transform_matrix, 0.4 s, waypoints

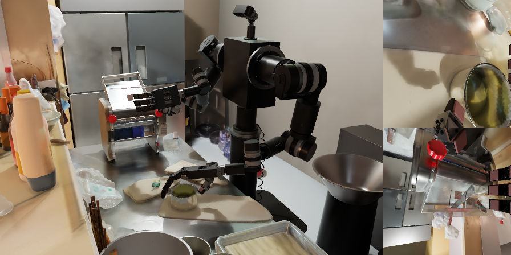R 498 -167 358, 44 -19 -88, 76 -44 47, 91, tips -30 88 165, 10 185 207, 6 212 184, 7 229 152. L 447 346 74, 13 -77 -62, -92 -33 22, 117, tips -32 -92 163, 55 -218 211, 51 -244 186, 48 -261 153. Camera 948 1676 922, -32 -88 -34, -94 34 0
right matrix: 0.480 0.760 0.439 0.498 0.876 -0.445 -0.187 -0.167 0.053 0.474 -0.879 0.358; gripper: 0.091; thumb: -0.030 0.088 0.165; index: 0.010 0.185 0.207; middle: 0.006 0.212 0.184; ring: 0.007 0.229 0.152
left matrix: 0.378 -0.917 0.129 0.447 -0.543 -0.332 -0.771 0.346 0.750 0.222 -0.623 0.074; gripper: 0.117; thumb: -0.032 -0.092 0.163; index: 0.055 -0.218 0.211; middle: 0.051 -0.244 0.186; ring: 0.048 -0.261 0.153

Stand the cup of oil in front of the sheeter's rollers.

right matrix: 0.479 0.760 0.439 0.498 0.876 -0.444 -0.187 -0.167 0.052 0.475 -0.879 0.359; gripper: 0.090; index: 0.009 0.185 0.206
left matrix: 0.379 -0.916 0.129 0.446 -0.536 -0.331 -0.777 0.344 0.755 0.225 -0.616 0.063; thumb: -0.032 -0.093 0.162; index: 0.055 -0.217 0.211; middle: 0.051 -0.243 0.185
